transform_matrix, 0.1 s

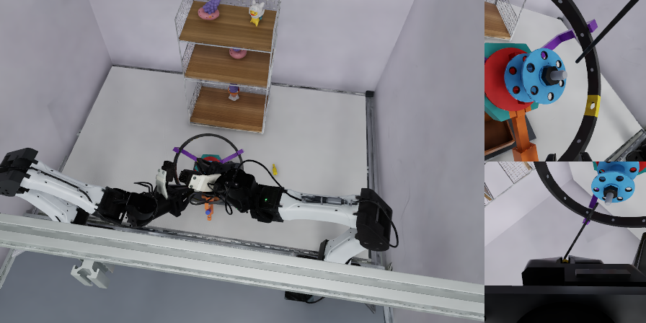R 149 10 315, 62 76 -17, -55 27 -79, 8. L 113 35 218, 70 -67 -26, -48 -71 52, 14. Camera -390 -180 1202, 53 7 -84, 15 -99 1
right matrix: 0.560 -0.547 0.622 0.149 -0.585 0.270 0.765 0.010 -0.587 -0.792 -0.169 0.315; gripper: 0.008
left matrix: 0.530 -0.482 0.698 0.113 0.236 -0.706 -0.667 0.035 0.814 0.519 -0.260 0.218; gripper: 0.014

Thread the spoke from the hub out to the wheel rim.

right matrix: 0.569 -0.553 0.609 0.147 -0.600 0.227 0.767 0.013 -0.562 -0.802 -0.202 0.296; gripper: 0.000
left matrix: 0.530 -0.482 0.698 0.113 0.238 -0.705 -0.668 0.035 0.814 0.520 -0.259 0.218; gripper: 0.015
